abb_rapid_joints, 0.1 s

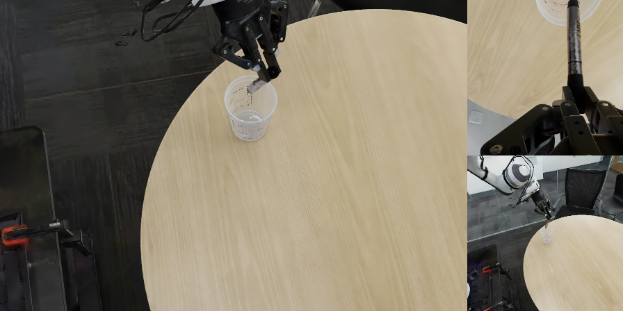R joints 64 31 -35 -111 -23 133 109, 575 226 256, 26 -49 -84, 88 47 -1, 17. Camera 413 -234 1114, 9 36 -93, 97 -23 0
MoveAbsJ [64.0,31.4,-35.0,-111.3,-23.2,132.5,109.5], vmax, fine, tool0;
g_MoveTo 17.2;

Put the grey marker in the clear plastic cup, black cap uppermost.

MoveAbsJ [63.7,31.5,-34.7,-111.5,-23.1,133.0,109.4], vmax, fine, tool0;
g_MoveTo 0.0;
